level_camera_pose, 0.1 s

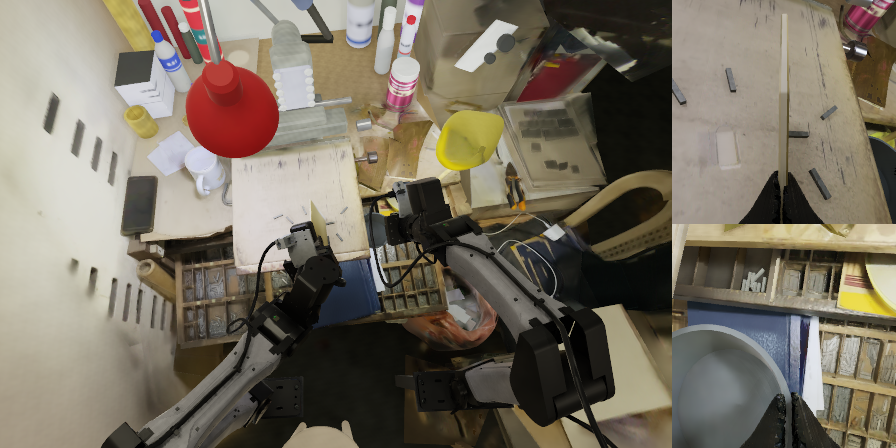R 132 749 322, -31 84 44, 94 19 29, 6. L -36 685 254, 10 48 87, 93 -36 9, 3. Camera 842, 0 92 40, 100 0 0
R533687330469584544594519529006 L491671314510548587593464509003

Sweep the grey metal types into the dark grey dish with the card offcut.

R533687330469584544594519529000 L499675313508555583594467513000
